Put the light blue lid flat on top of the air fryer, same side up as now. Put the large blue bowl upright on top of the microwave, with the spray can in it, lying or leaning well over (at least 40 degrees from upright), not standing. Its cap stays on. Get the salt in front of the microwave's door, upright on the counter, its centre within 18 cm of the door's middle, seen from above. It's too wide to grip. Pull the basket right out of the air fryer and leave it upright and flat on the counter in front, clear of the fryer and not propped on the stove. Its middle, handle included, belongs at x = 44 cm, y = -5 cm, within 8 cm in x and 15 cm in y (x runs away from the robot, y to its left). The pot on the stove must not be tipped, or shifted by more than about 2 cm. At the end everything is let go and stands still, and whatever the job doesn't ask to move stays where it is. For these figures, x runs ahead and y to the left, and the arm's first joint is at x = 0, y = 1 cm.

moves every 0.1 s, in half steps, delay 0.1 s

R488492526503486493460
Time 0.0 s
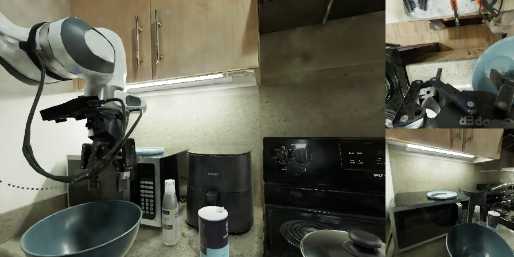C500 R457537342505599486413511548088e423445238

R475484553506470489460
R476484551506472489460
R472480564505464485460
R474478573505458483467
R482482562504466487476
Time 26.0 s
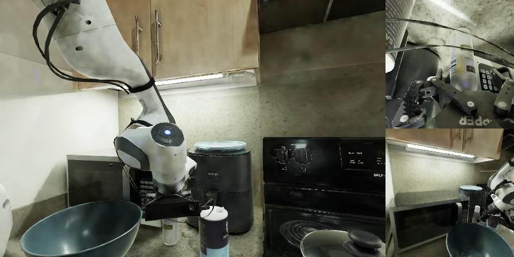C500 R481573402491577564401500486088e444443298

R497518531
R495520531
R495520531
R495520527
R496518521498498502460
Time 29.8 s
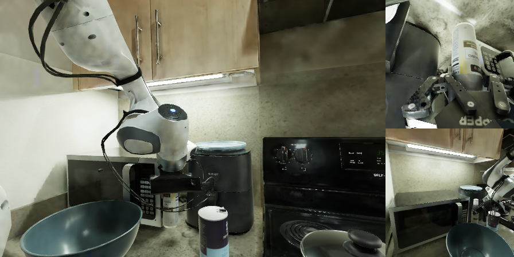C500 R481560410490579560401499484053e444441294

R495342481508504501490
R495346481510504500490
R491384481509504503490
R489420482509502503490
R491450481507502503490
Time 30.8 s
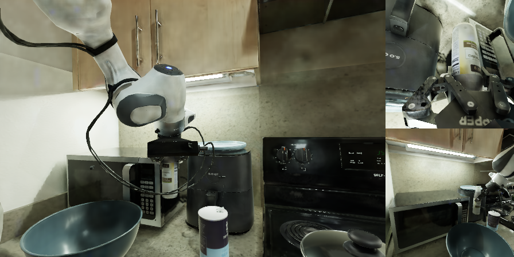C500 R481536409491578562401500486053e445438275

R497484492
R499496496
hold
R502506502
R503506504
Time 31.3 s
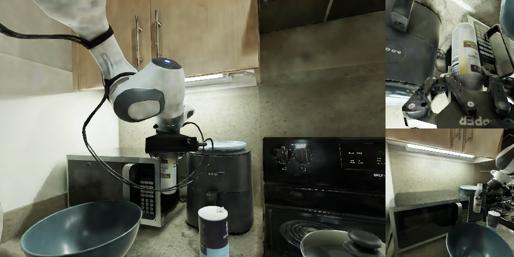C500 R480533407491576564401500486053e445437271

R503504506
R503504506
R503504506
R503504506
R503502506
R503500506
R503498506
R503496506
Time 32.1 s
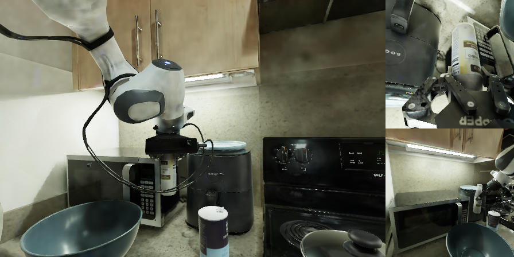C500 R480534407491577563401499486053e445437271

R503498504
hold
hold
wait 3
R472508489485496495490
R444516479470492489490
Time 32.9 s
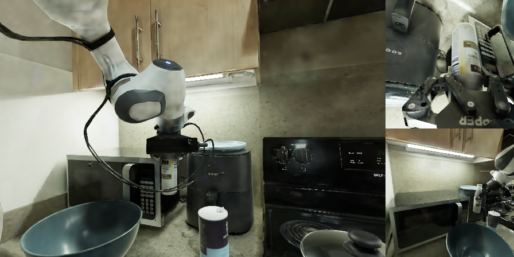C500 R481534407491577563401500486053e445437272

R422522469457490487490
R412522462453492486490
R414520458453492486490
R418516457453492484490
R419516457453492484490
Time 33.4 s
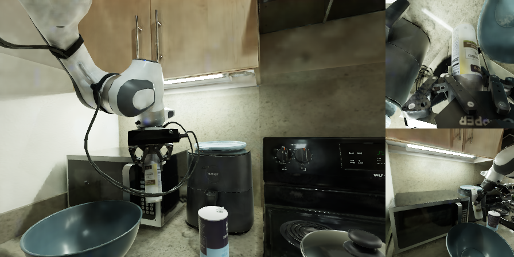C500 R467539403494591541403503477053e441437272

R422516459452492482490
R422520463452492482490
R422524469450492482490
R422530473450492482490
R419536476450492482490
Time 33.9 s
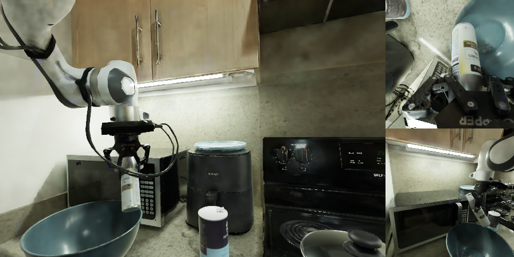C500 R451542394502599510405505468053e438437275

R441528488465496488490
R441534490465494488490
R440538484463494486490
R449530489469494487490
R443542490469494487490
